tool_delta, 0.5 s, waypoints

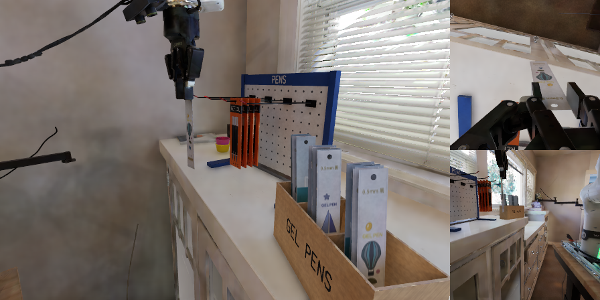R -91 28 557, 0 100 -5, -59 4 81, 33. Camera 272, 0 27 96, 100 0 0

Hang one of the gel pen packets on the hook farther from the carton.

R467520506496498510486
